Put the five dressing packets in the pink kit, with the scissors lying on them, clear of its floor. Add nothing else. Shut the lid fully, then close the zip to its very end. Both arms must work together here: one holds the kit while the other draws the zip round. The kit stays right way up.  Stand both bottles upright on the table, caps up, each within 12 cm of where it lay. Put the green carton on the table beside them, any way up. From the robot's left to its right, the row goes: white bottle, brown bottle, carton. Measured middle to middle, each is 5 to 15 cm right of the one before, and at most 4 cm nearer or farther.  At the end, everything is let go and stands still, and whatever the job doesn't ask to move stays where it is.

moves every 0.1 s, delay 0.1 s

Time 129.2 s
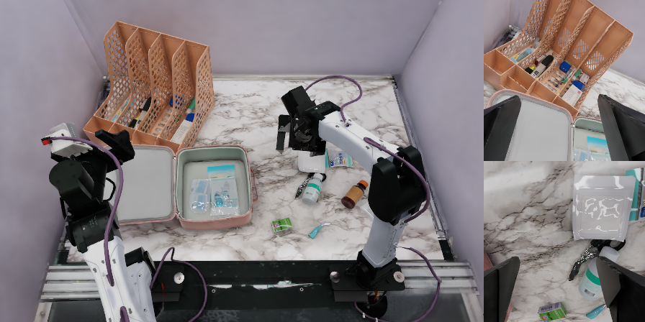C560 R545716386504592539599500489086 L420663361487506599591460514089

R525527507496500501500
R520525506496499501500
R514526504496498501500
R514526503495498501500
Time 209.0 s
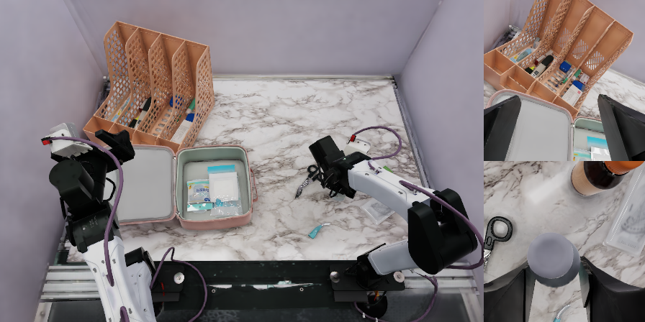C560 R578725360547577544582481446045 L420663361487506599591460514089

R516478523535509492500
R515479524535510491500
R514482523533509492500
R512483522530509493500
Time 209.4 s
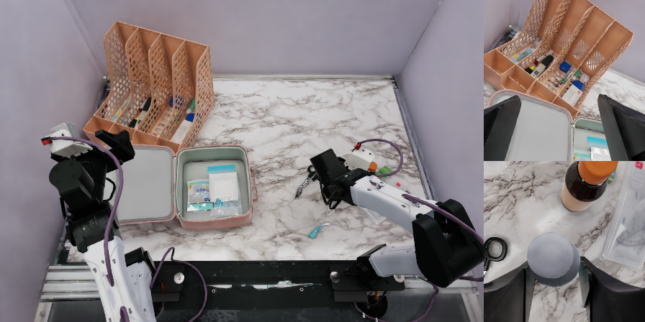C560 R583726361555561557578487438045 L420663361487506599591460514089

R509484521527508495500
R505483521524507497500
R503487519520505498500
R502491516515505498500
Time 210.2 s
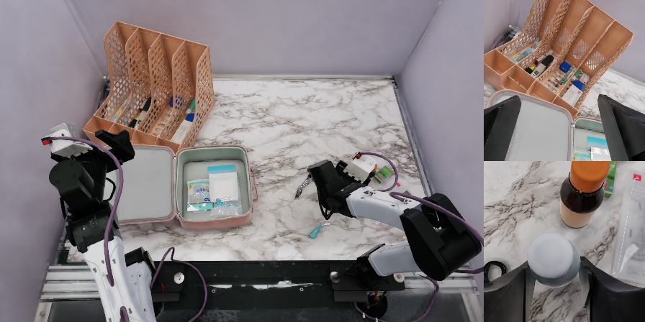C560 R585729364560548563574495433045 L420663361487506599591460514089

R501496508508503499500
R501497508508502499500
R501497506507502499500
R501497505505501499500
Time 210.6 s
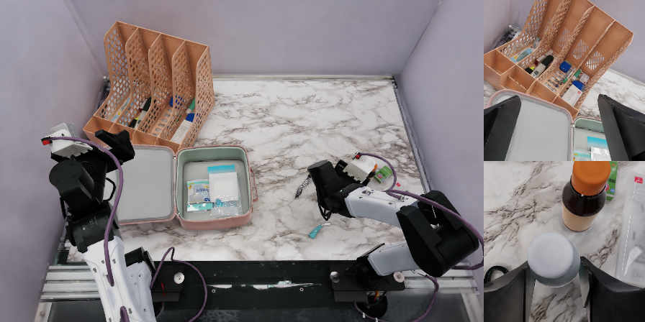C560 R585729365561545565573498432045 L420663361487506599591460514089

R500497504504501499500
R500497504503501499500
R500497503503501499522
R500497503503501499522
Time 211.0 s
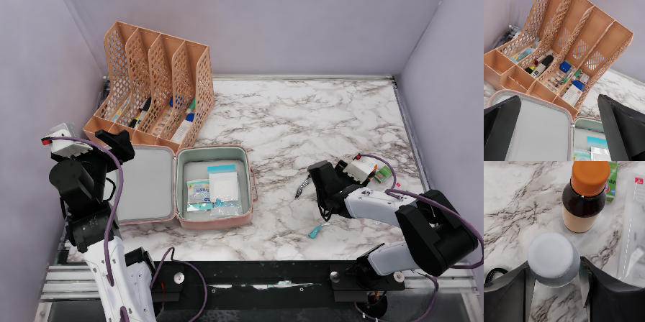C560 R585729365562545565573498432048 L420663361487506599591460514089

R500496503503500500518
R500494504504501500500
R500494503503501500500
R501494503
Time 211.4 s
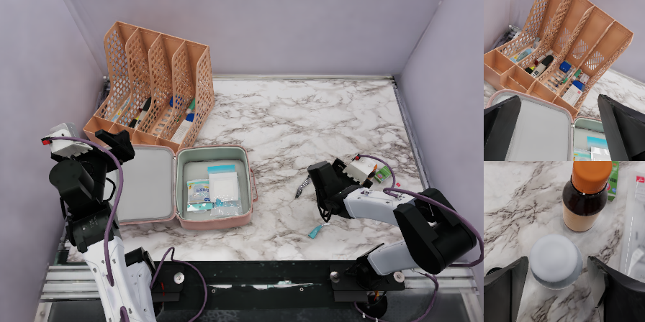C560 R585730365562544565573498432066 L420663361487506599591460514089

R501494502
R500495502
R500495502
R500496502
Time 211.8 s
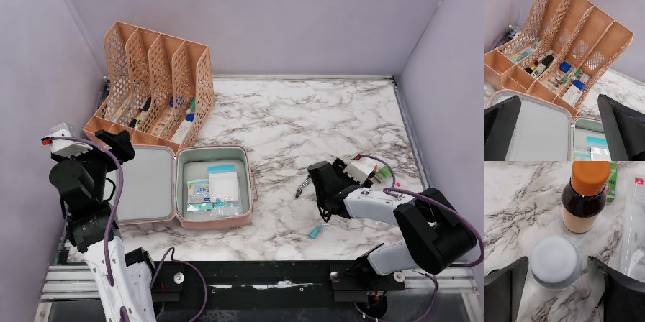C560 R586729365563543565573498431066 L420663361487506599591460514089

R499496502
R499497502
R499498501
hold
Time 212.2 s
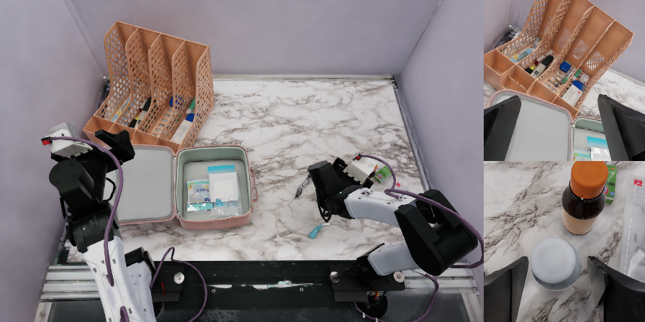C560 R586728366562543565573499431066 L420663361487506599591460514089

hold
hold
hold
hold
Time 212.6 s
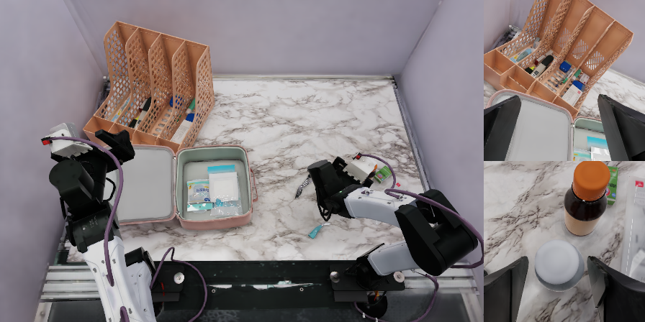C560 R585728366562543565572499431066 L420663361487506599591460514089

hold
hold
hold
R499479502503500502500
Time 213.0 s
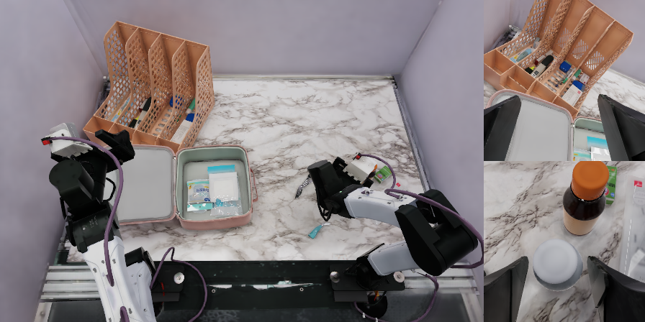C560 R586728366563543565573499431066 L420663361487506599591460514089

R499458503505500503500
R496446503503499503500
R495448499498499502500
R489468494488498501505
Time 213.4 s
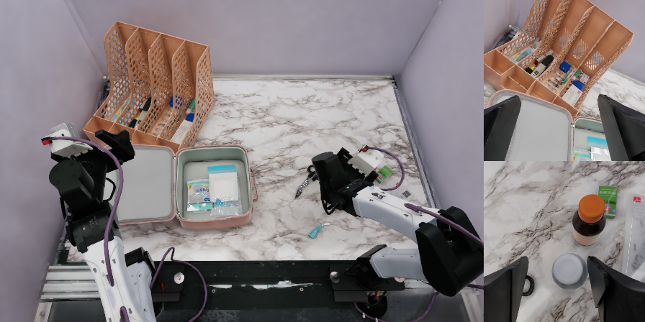C560 R584711369560540569572510432066 L420663361487506599591460514089

R483486490480497501505
R475500490477496504508
R468510490475495508505
R468524492475496511508
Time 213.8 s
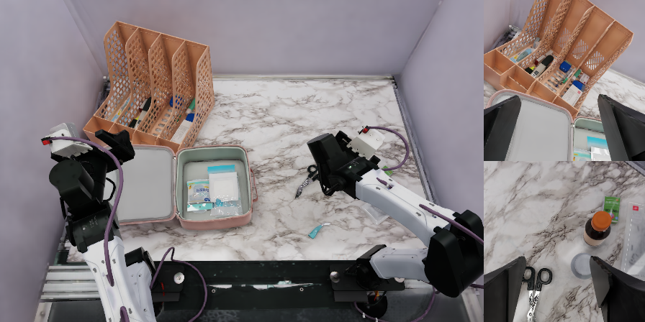C560 R577702370557549566574504433075 L420663361487506599591460514089

R469531495476497513505
R475543501477499514500
R480549506479499514500
R484548509482500514500
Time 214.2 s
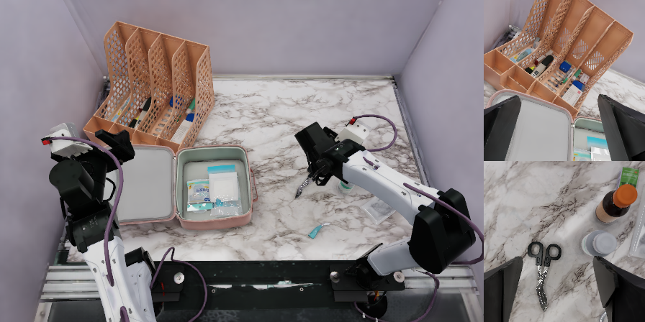C560 R569709372550565556576498435079 L420663361487506599591460514089

R489536507488500512500
R488528510492500512500
R488523512494499511500
R490524513494499510500
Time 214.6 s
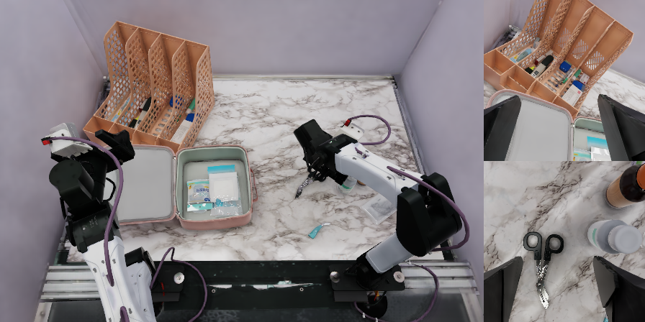C560 R568717373546574549575497434079 L420663361487506599591460514089

R491524511494499508500
R492521509494498507500
R492518509495498507500
R493516509496499507500
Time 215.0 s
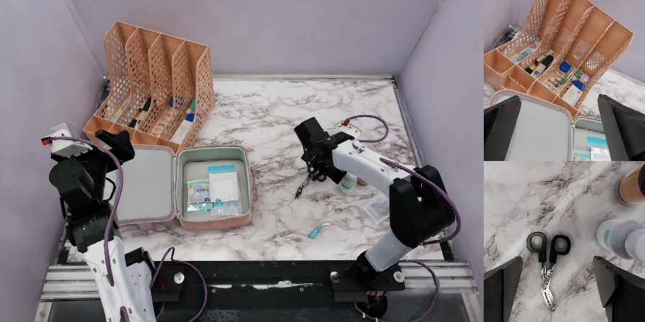C560 R567722375543578545575497433079 L420663361487506599591460514089

R494517508496499506500
R494517508496499506500
R494515507496498506500
R495512506496499505500
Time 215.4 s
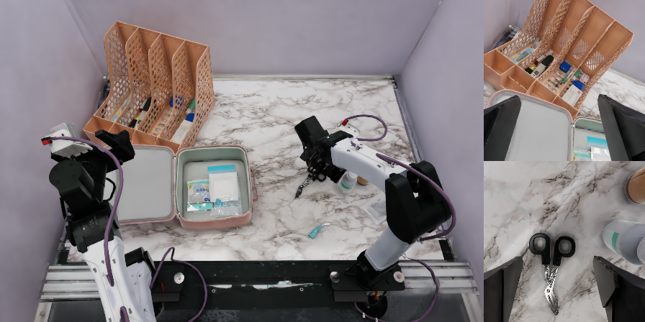C560 R566724376542580544574498433079 L420663361487506599591460514089

R495509504497499504500
R495509504497499504500
R497510502497499504500
R497510501497499503500
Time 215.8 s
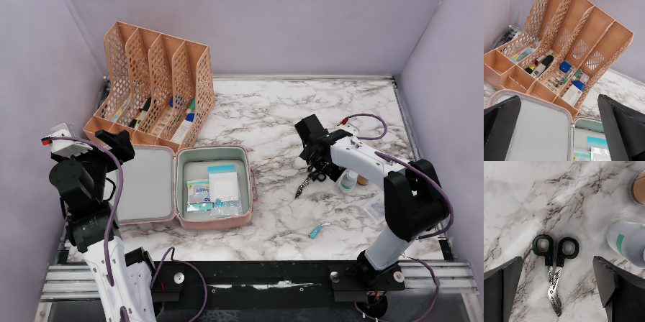C560 R566724377541580544575499433079 L420663361487506599591460514089

R498508501498499503500
R498505501
R499503501
R500502500
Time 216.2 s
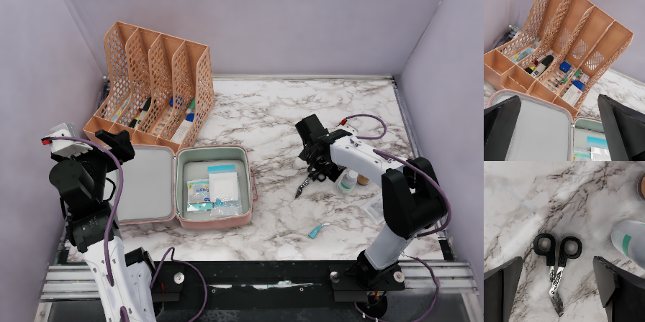C560 R565726378538582543575500434079 L420663361487506599591460514089

R501502499
R501502498
R502502497
R502502497
R502502497
R502502497
R501502497
R501501498
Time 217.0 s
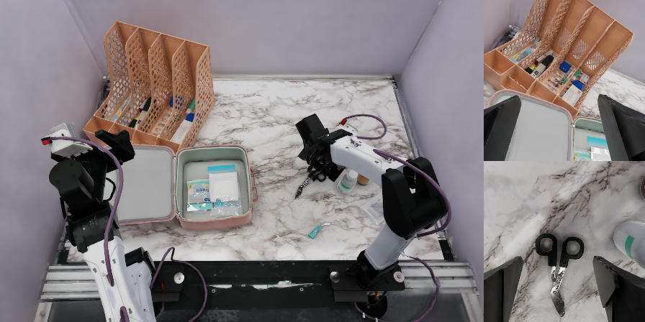C560 R565726378537582543575500434079 L420663361487506599591460514089

hold
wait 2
R499512500500507499500
R498524500500515499500
R498528500500514499500
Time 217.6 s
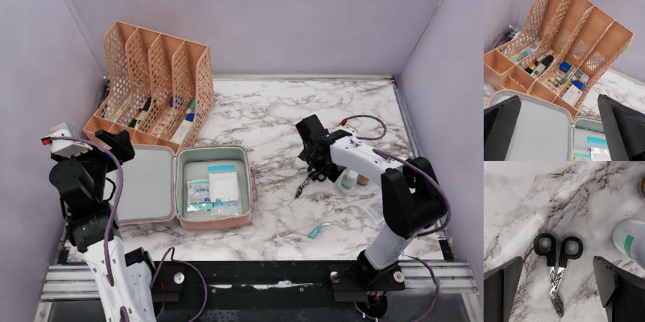C560 R565729377539583540573499431079 L420663361487506599591460514089

R499523502501511499500
R499510504504506500500
R499506506505504500500
R499507505504503499500
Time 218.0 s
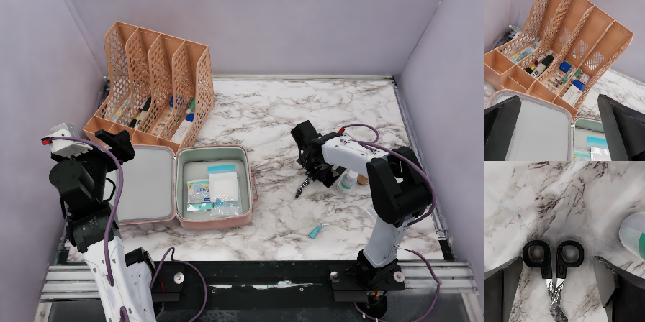C560 R565736377542584535567497426079 L420663361487506599591460514089

R500507504503503499500
R500507504503502499500
R500506503503502499500
R500506503503502499500
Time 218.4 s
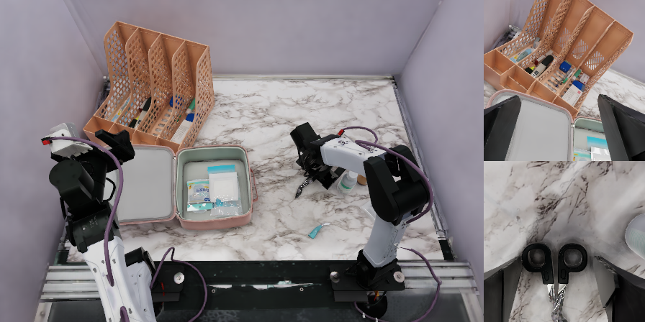C560 R565738377542584536567498426079 L420663361487506599591460514089

R501507501502502498500
R501507500
R502507499
R502507499501501498492
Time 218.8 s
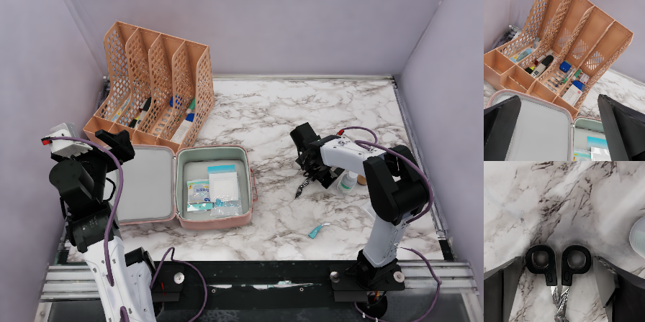C560 R564738378542583537567500425079 L420663361487506599591460514089

R501507499501501498492
R501507499500501499484
R500507498500501499484
R500507498500501500484
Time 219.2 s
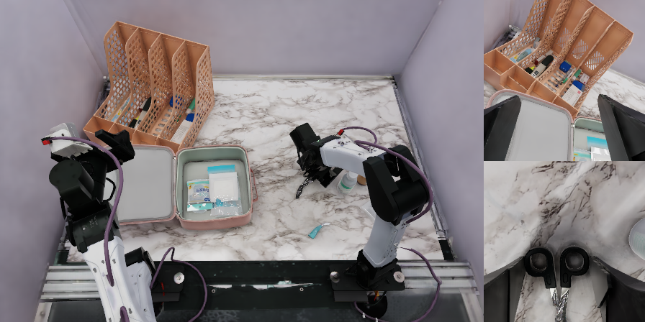C560 R565738378543582538567499425064 L420663361487506599591460514089

R499507497499501500484
R500507498499501500492
R499507497499501500492
R499494497500501500492
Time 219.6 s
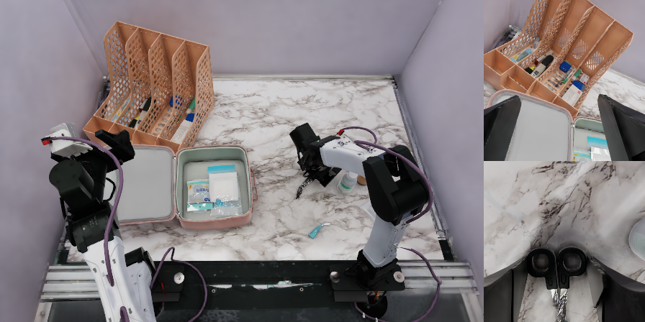C560 R565738379543582538567499425064 L420663361487506599591460514089

R499482498
R500472498
R499462499
R498463501
R497467504503501502490
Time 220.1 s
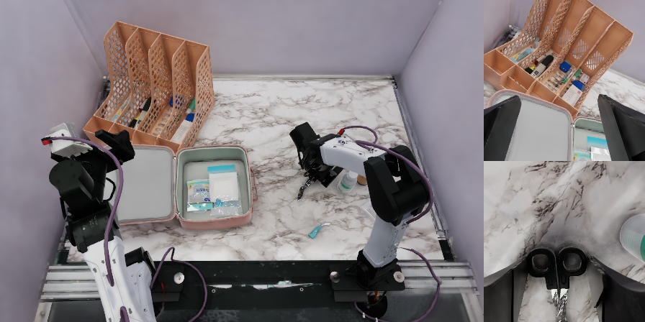C560 R566735377544583535566496425064 L420663361487506599591460514089

R497476503503501502490
R497481503502501501490
R496482504503501502490
R496482506504501502490
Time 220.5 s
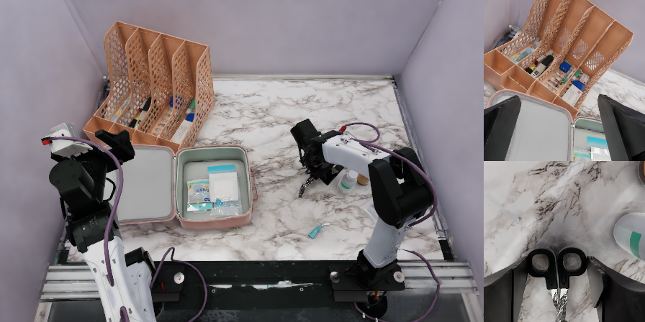C560 R566733377545583534566495425064 L420663361487506599591460514089

R496484506504501502490
R497488504503500502490
R498493502
hold
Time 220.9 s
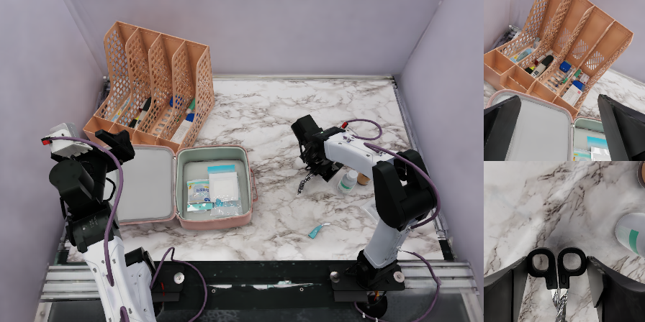C560 R565729378543582537566500425064 L420663361487506599591460514089

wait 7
R500502499
R500502499
R500502498
R500502498
R500502498
R500502499
R500501499
R501502499
R486489498499495500490
R472477497500490500490
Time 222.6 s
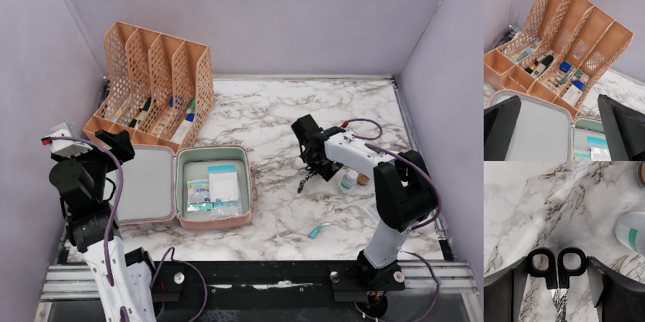C560 R564729378543582537566500425064 L420663361487506599591460514089

R458465497500486500490
R454459498500484500490
R455460497499484500490
R458465495498483499490
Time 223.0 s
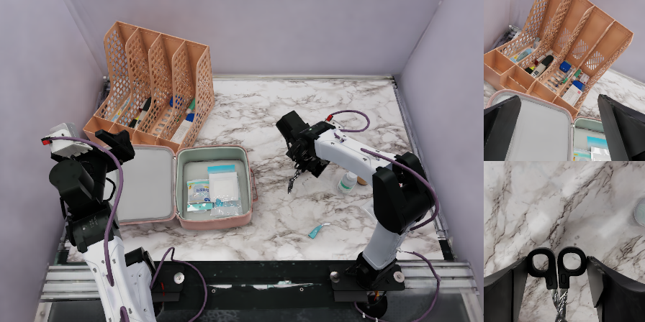C560 R551719378536582544576502435064 L420663361487506599591460514089

R460476493497483497490
R460485492496483496490
R470495494496487496490
R469500495496487496490
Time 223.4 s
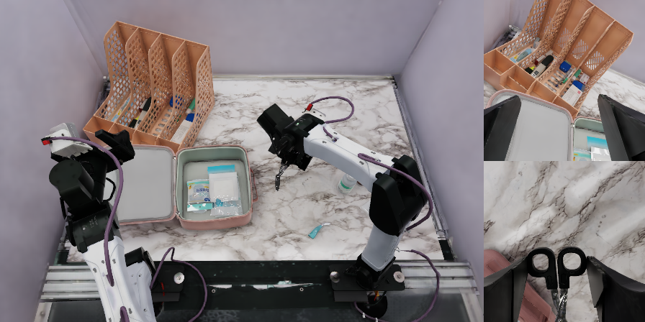C560 R535709376527582551587503450064 L420663361487506599591460514089

R466501496497486497490
R467500499498487498490
R462501498499486498490
R460502498499485498490
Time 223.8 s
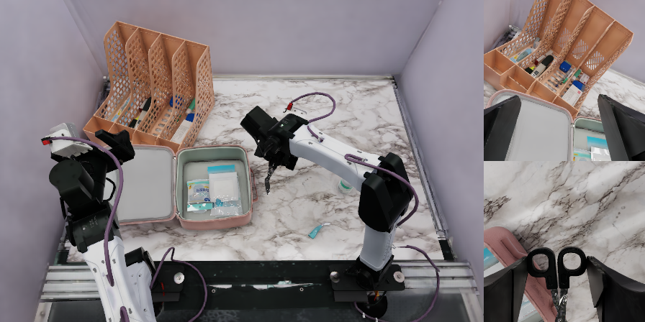C560 R525708375521583552592501461064 L420663361487506599591460514089

R464502500499486498490
R460503500499485499490
R459502500499485499490
R462502501500486499490
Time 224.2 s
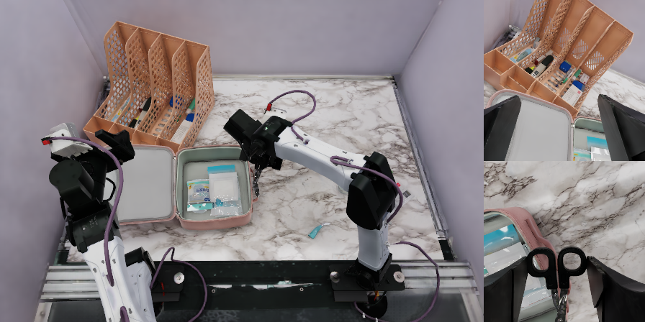C560 R513708374514583554597500475064 L420663361487506599591460514089

R458502499500485499490
R457503498500484498490
R455501500500484499490
R453502499500483499490
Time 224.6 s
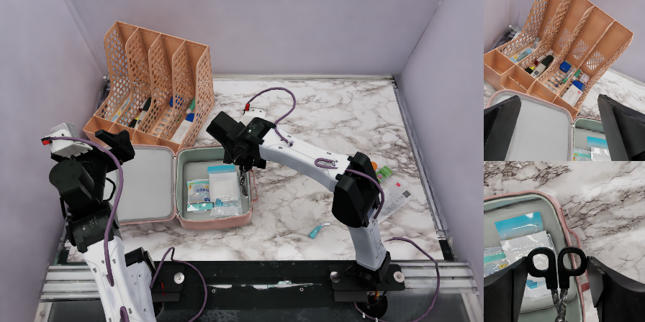C560 R501708373507583556599501487064 L420663361487506599591460514089

R455503498500483498490
R457503498500483498490
R469510499500487498490
R482517500500491498490
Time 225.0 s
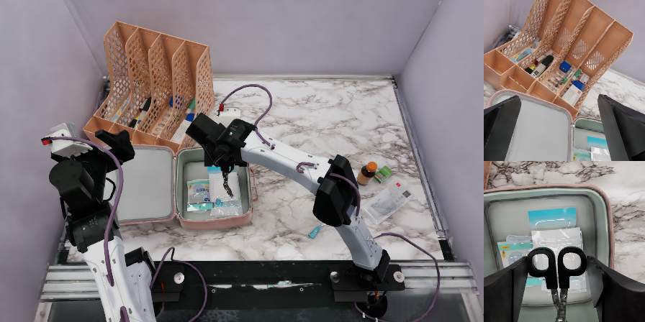C560 R485708372497582557600501505064 L420663361487506599591460514089

R494531502500495498490
R496540504
R496545505
R493528507502499502490
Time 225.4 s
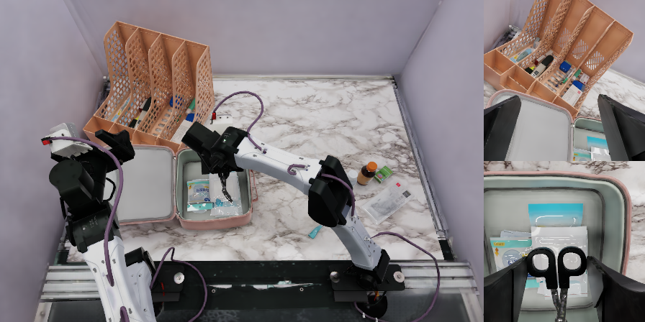C560 R487719370499584554600495508064 L420663361487506599591460514089

R489519509503499505490
R490519509503500504490
R494524507502500503490
R495523506
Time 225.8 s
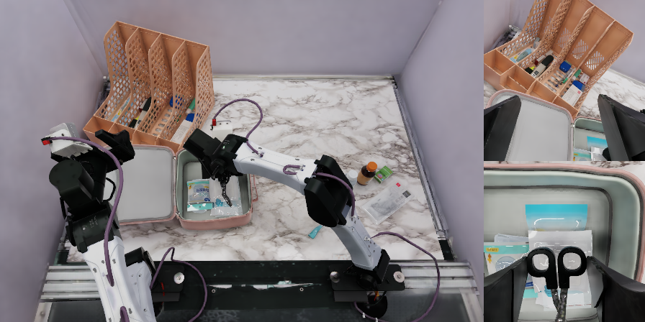C560 R485723371497583556600498508064 L420663361487506599591460514089

R495522507
R495519506
R495518506
R496519505
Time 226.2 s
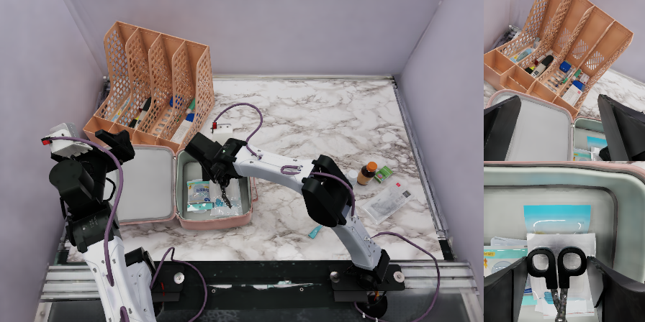C560 R485726371496582556600499508064 L420663361487506599591460514089

R497521505
R497520505
R497518504
R497514504
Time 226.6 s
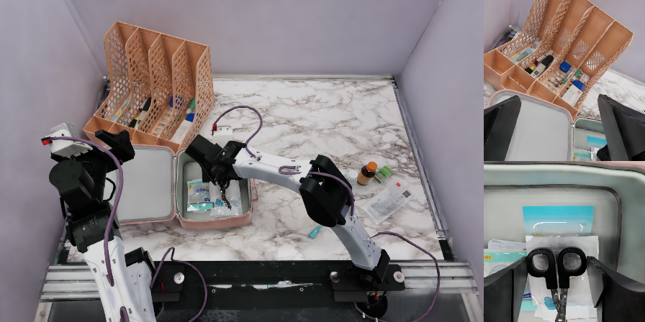C560 R484728372496582557600499508064 L420663361487506599591460514089

R498512504500499500514
R499511504500499500512
R499511504500499500510
R499511503
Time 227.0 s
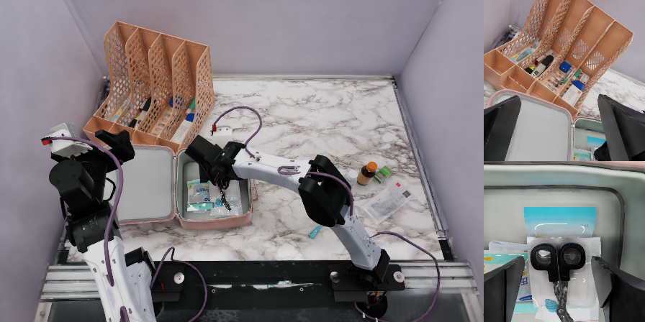C560 R484729372495582557600500509075 L420663361487506599591460514089

R500509502
R500505501
hold
R501498502
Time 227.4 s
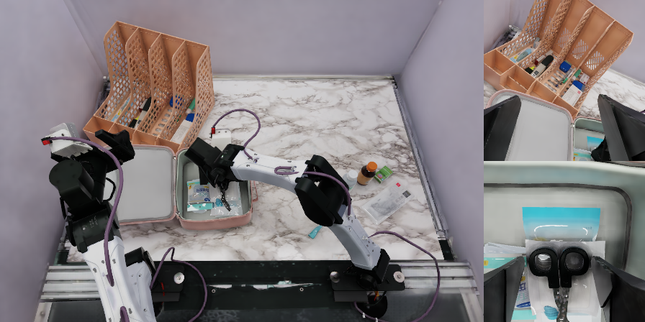C560 R483732372495582556600499510075 L420663361487506599591460514089

R501498501
R501498501
R501498501
R501498501
R501498501
R501498501
R501498501
R501498501
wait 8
R499498500
R499498500
R499498500
R499498500
R499498500
R499498500
R499498500
R499483500 L500504495495500498500
R498468501501500502500 L500508490491499497500
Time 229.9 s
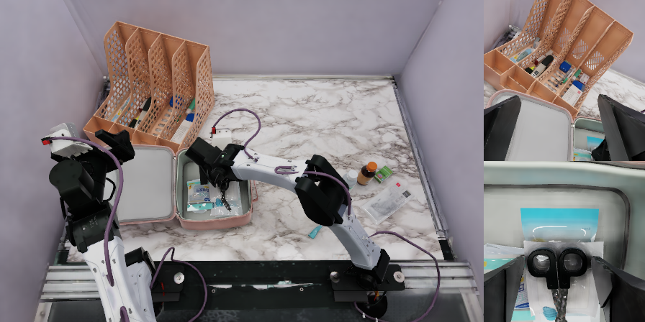C560 R484732372496583556600498510075 L420663361487506599591460514089

R498455501 L501511486487498496500
R502447500502500503500 L502510483486498496500
R508443497501499502500 L502511482484498496500
R512442496 L501514481483498496500
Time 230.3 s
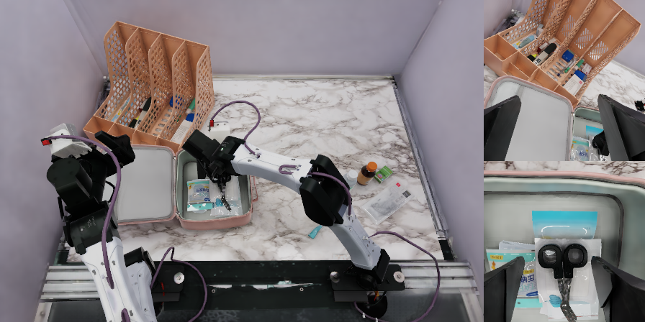C560 R483721373494582557600500510075 L421666358486518597589458520089

R520444495499496501500 L500517480481498496500
R528450495498493499500 L500520478480497495500
R533459493497492497500 L500520479481497495500
R539468492495489495505 L501521476480497495500
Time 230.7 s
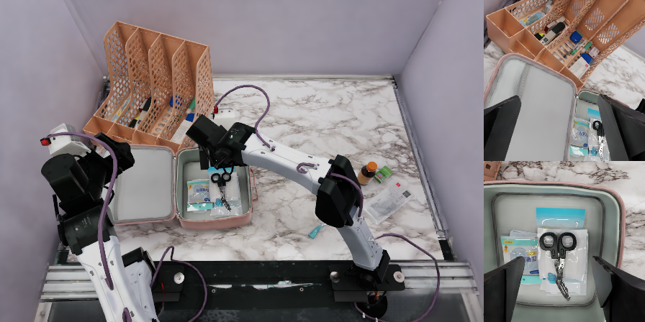C560 R488705373491582557599502513075 L421670353486534593586458528089

R543479489494486492505 L501521474479497494500
R543489487493485491500 L500520475480497494500
R546493486492484490500 L500520475481497494495
R546493486491483491500 L501521475481498493495
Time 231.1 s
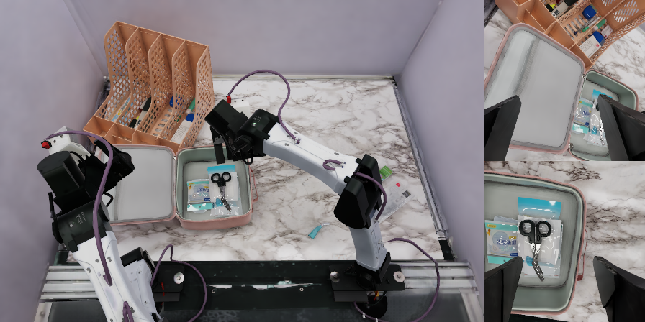C560 R500698371490585552597498523080 L421675347485550585583459538089

R542494487492484492500 L502518476484498494500
R543494487492483493507 L503515478486499493500
R544494486492482493507 L505514480489500492500
R541496486492482494505 L505512482491501492500
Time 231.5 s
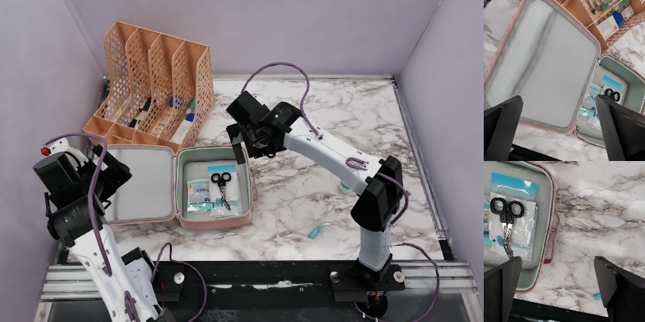C560 R513695369489589545593494535086 L420681342485563577578460548085

R542495486492482495500 L505512483493502490500
R543495486492481495500 L506513483495502489500
R540496485492481496500 L507513484496503488500
R542497485491481496500 L509517483498503485500
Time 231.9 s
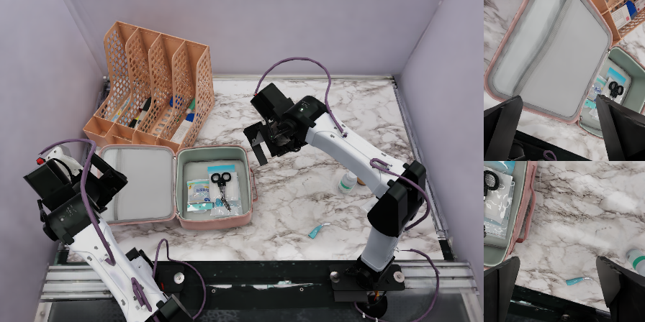C560 R525692368487591538588493546086 L418684337487568572573457553085

R542498485491480497500 L511522481499504483500
R538501485491481497500 L512523482499504482500
R540505485489480497500 L515527482501504480500
R540508485487478497500 L516527482504504479500
